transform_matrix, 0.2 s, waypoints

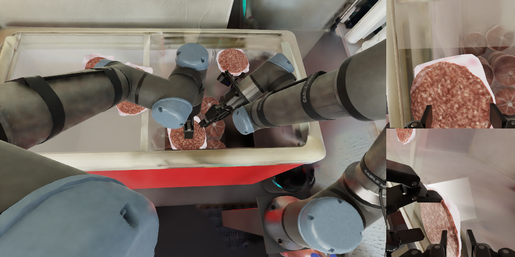R 340 -80 -1, -32 72 -61, 25 -56 -79, 26. L 327 -17 4, -17 1 -98, 98 -5 -17, 71. Camera 56 41 722, 35 -10 -93, -10 -99 7
right matrix: 0.912 0.254 -0.323 0.340 0.411 -0.558 0.721 -0.080 0.003 -0.790 -0.613 -0.001; gripper: 0.026
left matrix: 0.052 0.983 -0.175 0.327 0.999 -0.051 0.009 -0.017 0.000 -0.175 -0.985 0.004; gripper: 0.071

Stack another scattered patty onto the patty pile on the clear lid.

right matrix: 0.912 0.253 -0.323 0.340 0.411 -0.558 0.721 -0.080 0.002 -0.790 -0.613 -0.001
left matrix: 0.053 0.982 -0.180 0.326 0.999 -0.052 0.011 -0.016 0.002 -0.180 -0.984 0.009; gripper: 0.070
